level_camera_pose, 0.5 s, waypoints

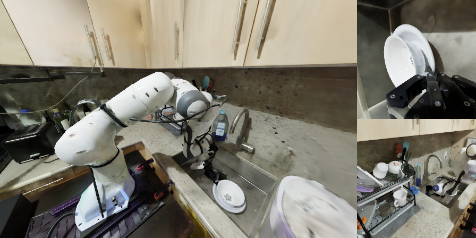R 259 677 446, 43 67 -60, -41 74 54, 8. Camera 561, 0 42 91, 100 -1 0
R565669362543567440459574554008

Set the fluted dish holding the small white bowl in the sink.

R564670361542568440459573554023
